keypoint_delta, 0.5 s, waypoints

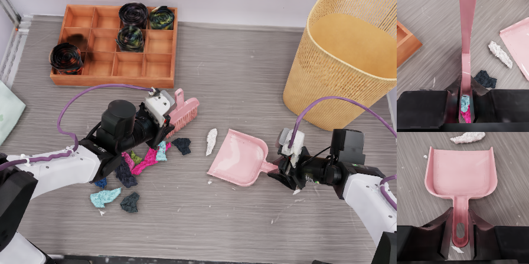R 197 803 256, -75 55 36, 44 1 90, 25. L -60 793 370, 68 44 59, 66 -1 -75, 10. Camera 863, 1 92 40, 100 -2 0

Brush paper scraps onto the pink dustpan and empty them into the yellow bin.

R500501499513502525491501479 L503503496486499518497499502
